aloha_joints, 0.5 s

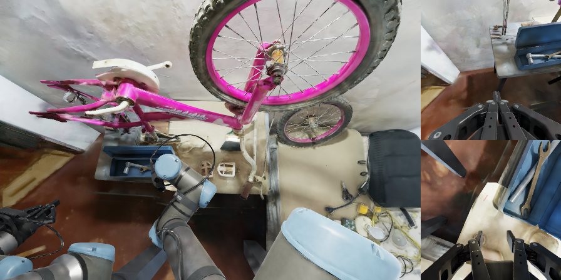R joints -33 -129 -108 -32 89 -59, 433 112 64, 2 3 -100, 89 45 3, 51. L joints -1 -104 -151 -20 54 98, 295 592 143, 61 -8 -79, -13 -99 0, 0. Camera 348 -30 923, 28 3 -96, 4 -100 -2
[-0.012, -1.810, -2.629, -0.344, 0.938, 1.708, 0.00, -0.571, -2.257, -1.886, -0.562, 1.548, -1.037, 0.59]

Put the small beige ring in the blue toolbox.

[-0.012, -1.810, -2.629, -0.344, 0.938, 1.708, 0.00, -0.602, -2.219, -2.000, -0.521, 1.547, -1.131, 0.59]
